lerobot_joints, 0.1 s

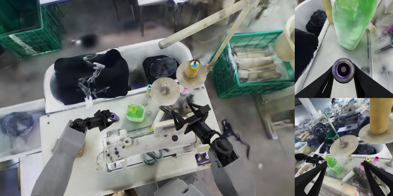R joints 42 9 -7 142 -15 -32 3, 364 -237 337, 93 2 -36, -10 -95 -31, 89. L joints 50 34 -89 -65 29 -8 49, 551 40 74, -12 -73 -67, -98 17 -1, 43. Camera 329 -40 1041, 21 -14 -97, -55 -83 0
{"right_j1.pos": 42.2, "right_j2.pos": 9.2, "right_j3.pos": -7.1, "right_j4.pos": 141.6, "right_j5.pos": -14.8, "right_j6.pos": -32.0, "right_j7.pos": 3.4, "right_grip.pos": 99, "left_j1.pos": 50.1, "left_j2.pos": 34.1, "left_j3.pos": -88.5, "left_j4.pos": -65.0, "left_j5.pos": 29.0, "left_j6.pos": -7.8, "left_j7.pos": 48.5, "left_grip.pos": 47}

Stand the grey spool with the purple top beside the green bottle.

{"right_j1.pos": 42.4, "right_j2.pos": 9.3, "right_j3.pos": -6.8, "right_j4.pos": 141.4, "right_j5.pos": -14.6, "right_j6.pos": -31.5, "right_j7.pos": 3.4, "right_grip.pos": 99, "left_j1.pos": 49.9, "left_j2.pos": 33.8, "left_j3.pos": -88.7, "left_j4.pos": -64.4, "left_j5.pos": 29.0, "left_j6.pos": -8.2, "left_j7.pos": 48.6, "left_grip.pos": 40}
